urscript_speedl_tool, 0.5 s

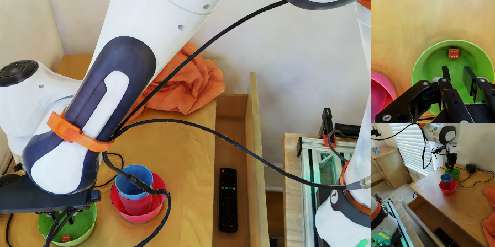R -240 707 398, 1 99 -11, -100 0 -6, 25. Camera 774, 0 74 68, 100 0 0

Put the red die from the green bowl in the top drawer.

speedl(in_tool([0.000, 0.000, 0.039, 0.00, -0.01, 0.00]), a=5)
rq_move(183)
